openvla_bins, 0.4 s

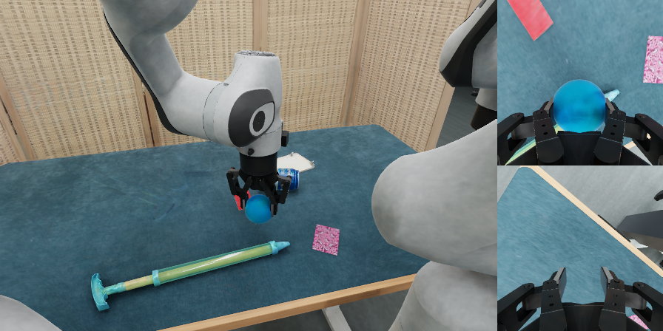R 464 23 636, 0 85 53, -60 43 -68, 42. L 23 92 679, 3 84 54, 95 14 -27, 53. Camera 543, 0 -85 -53

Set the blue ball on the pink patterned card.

128 128 128 128 128 128 126 165 129 127 129 128 128 38
